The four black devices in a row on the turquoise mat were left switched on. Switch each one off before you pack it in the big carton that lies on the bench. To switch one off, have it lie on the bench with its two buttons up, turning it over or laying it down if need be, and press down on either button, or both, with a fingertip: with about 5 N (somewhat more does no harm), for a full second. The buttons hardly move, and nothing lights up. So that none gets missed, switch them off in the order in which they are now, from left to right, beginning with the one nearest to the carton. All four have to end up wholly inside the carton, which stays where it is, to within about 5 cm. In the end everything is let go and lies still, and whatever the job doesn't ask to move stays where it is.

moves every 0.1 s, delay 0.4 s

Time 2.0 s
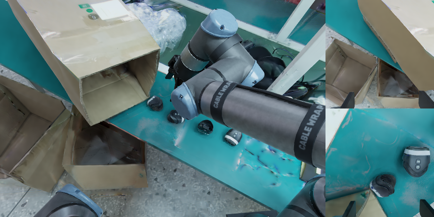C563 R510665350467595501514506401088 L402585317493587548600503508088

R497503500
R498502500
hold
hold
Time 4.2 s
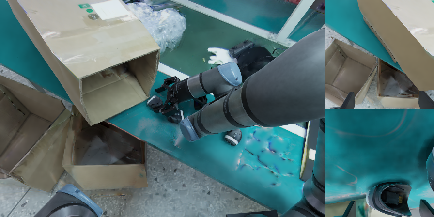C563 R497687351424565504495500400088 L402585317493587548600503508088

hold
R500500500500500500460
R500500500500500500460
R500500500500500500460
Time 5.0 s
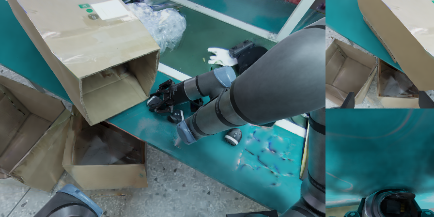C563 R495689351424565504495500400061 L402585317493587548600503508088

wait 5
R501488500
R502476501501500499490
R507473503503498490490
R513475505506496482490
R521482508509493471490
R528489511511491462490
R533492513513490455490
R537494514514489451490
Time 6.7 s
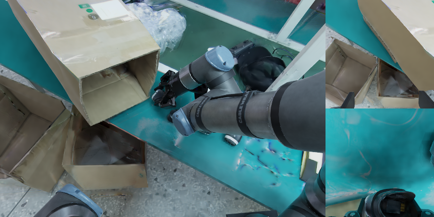C563 R500683353443582506501508400061 L402585317493587548600503508088

R539492517515488448490
R538491518515488448490
R537491518516488448490
R537492518515488447490
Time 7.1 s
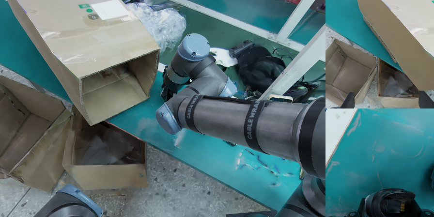C563 R511683357486598514518517403061 L402585317493587548600503508088

R536492518516488447490
R535491518515488447490
R533491517515489450490
R530491517514489453490
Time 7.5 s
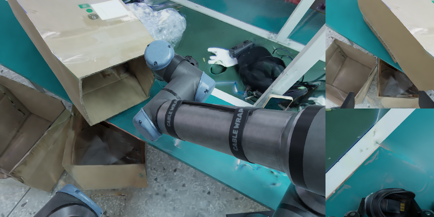C563 R520682361527593527534517408061 L402585317493587548600503508088

R525499514512491461490
R520507512510492467490
R513517508506494478490
R508524505504496486490
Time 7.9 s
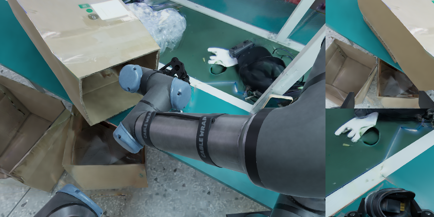C563 R529680365557572539547510412061 L402585317493587548600503508088

R504521503502498492490
R502515502501499496490
R501509501
R500505500
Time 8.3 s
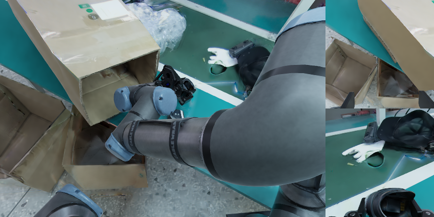C563 R535680368573547550555502417061 L402585317493587548600503508088

R500502500
hold
hold
hold
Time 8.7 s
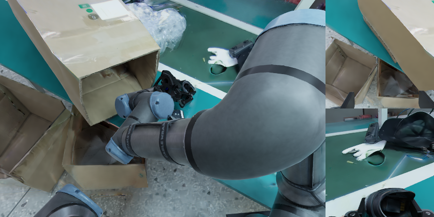C563 R536685369575541552557500418061 L402585317493587548600503508088

hold
R500500500500500500522
R500500500500500500522
R500500500500500500522
R500500500500500500522
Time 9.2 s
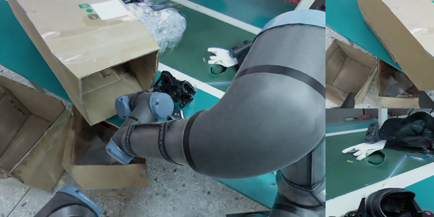C563 R536686369575541552557500418061 L402585317493587548600503508088

R500500500500500500521
R500500500500500500505
hold
hold
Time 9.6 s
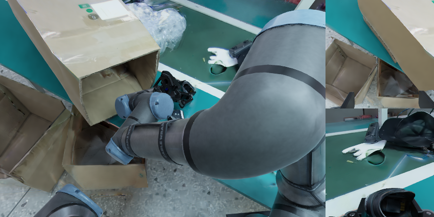C563 R536686369575541552557500418070 L402585317493587548600503508088

hold
hold
hold
hold
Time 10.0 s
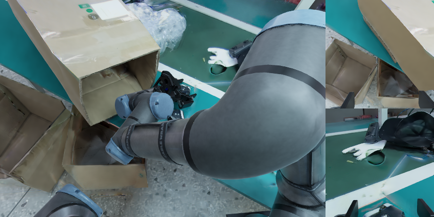C563 R536686369575541552557500418082 L402585317493587548600503508088

hold
R497485498498496502500
R494470495497491504500
R490462490491483509460
R487459485485476513460
R484471481478469517460
R482484478472464521490
R481494477469462522460
R481500478469462522460
R483502481474467519460
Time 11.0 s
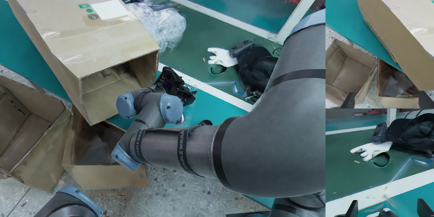C563 R533678367566549557566498425077 L402585317493587548600503508088

R486502485479472516460
R490501490486481511467
R494500493491488507481
R497500496495493504495
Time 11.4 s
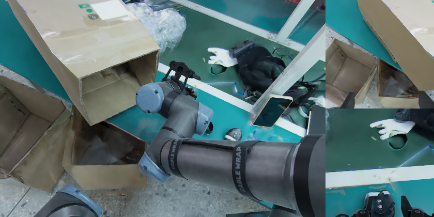C563 R530676362542571557583496445042 L402585317493587548600503508088

R499500498498497502500
hold
hold
hold
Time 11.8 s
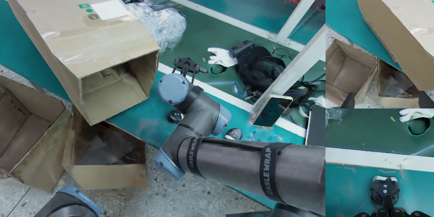C563 R526677359520584551594499465002 L402585317493587548600503508088

hold
hold
hold
hold
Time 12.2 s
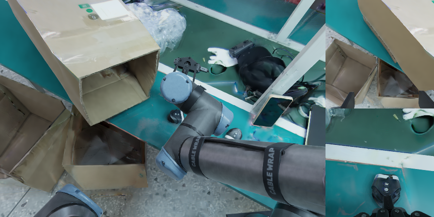C563 R526677359518585550594500467002 L402585317493587548600503508088

R504500510500505500498
R508501520500510500498
R509505525500511500498
R509508525500510500498
R506508519500507500498
R504506512500505500498
R502504507
R501502504
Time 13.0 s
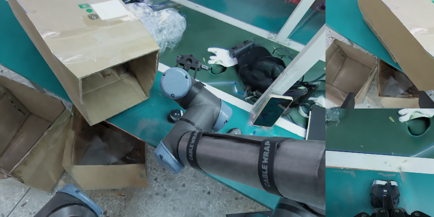C563 R527677361520585549593500462002 L402585317493587548600503508088

R500501502
hold
hold
hold
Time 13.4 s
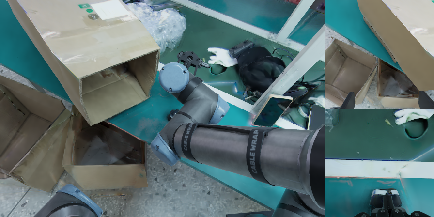C563 R529678365523585548590500457002 L402585317493587548600503508088

R500501500
R500502500
R500503500
R500504500
R500504500
R500504500
R500503499
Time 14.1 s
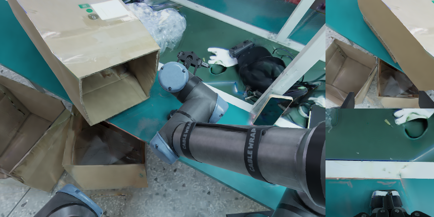C563 R529679366523585548590500456002 L402585317493587548600503508088

R501504499
R501504499
R501504499
R500504499
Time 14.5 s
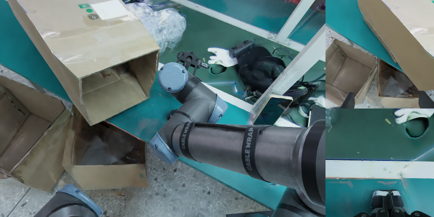C563 R529679366523585548590500456002 L402585317493587548600503508088

R500504499
R500504499
R500504499
R500500500
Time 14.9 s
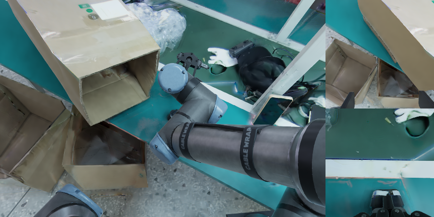C563 R529680366523585548590500456002 L402585317493587548600503508088

hold
hold
R500498499
R500497499
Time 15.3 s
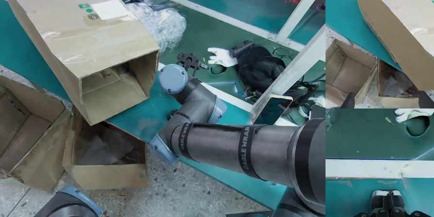C563 R529681366523585548590500456002 L402585317493587548600503508088

R500497499
R500498499
R500500500
R500501500
R500502500
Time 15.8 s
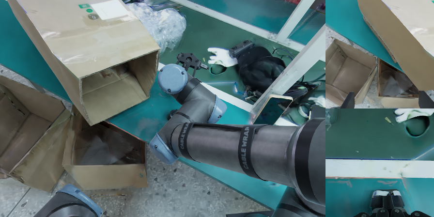C563 R529681366523585548590500456002 L402585317493587548600503508088

hold
R500502499
R500502499
hold
hold
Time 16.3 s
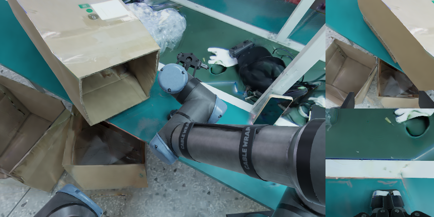C563 R529681366523585548590500456002 L402585317493587548600503508088

hold
hold
hold
hold
hold
hold
hold
hold
hold
hold
hold
hold
hold
hold
hold
R500500499
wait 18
R500496500
R500493500
R500491500499500499540
R500490501500500499540
R500494501500500500540
R500498501500500500540
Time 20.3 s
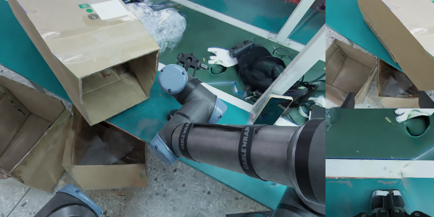C563 R529681366523585548590500456002 L402585317493587548600503508088

R500507502500500500540
R500514502500500500540
R500522502500500500533
R501526502500500500533
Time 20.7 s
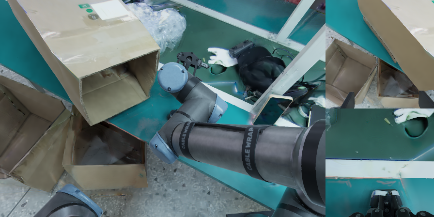C563 R529680366524585547590499456014 L402585317493587548600503508088

R501525501500500500525
R501523501500500500511
R501517501
R501511501
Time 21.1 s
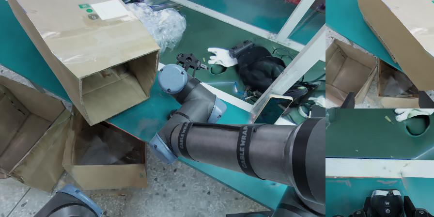C563 R529682366524585547590499456057 L402585317493587548600503508088

R501506501500500500460
R500502501500500500460
R500501501500500500460
hold
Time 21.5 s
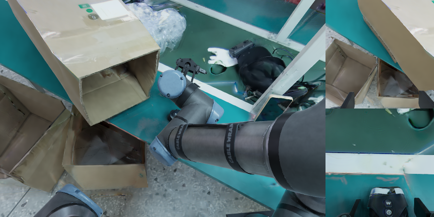C563 R529688366524585547590499456075 L402585317493587548600503508088

R500499500500500500460
R500499500501500500460
R500499500501500500460
R500499500501500500460
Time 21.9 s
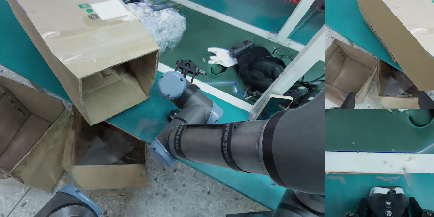C563 R529689366524585547590499456063 L402585317493587548600503508088

hold
hold
hold
hold
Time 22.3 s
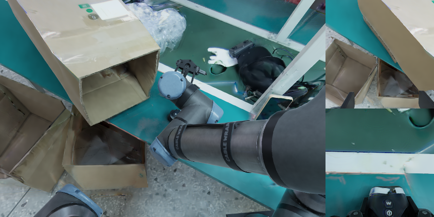C563 R529689366524585547590499456055 L402585317493587548600503508088

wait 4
R498486498
R496473496499499501490
R484465489503493502490
R471462483506487503490
R450469473512476505490
R433477465518467506490
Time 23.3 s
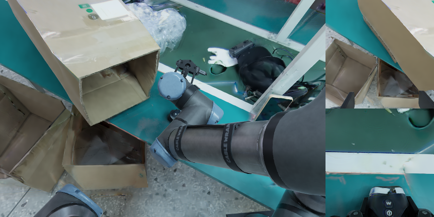C563 R529689366524585548590500456055 L402585317493587548600503508088

R419483458522459507490
R411487454525454508490
R407489453526452508490
R404490453527452508490
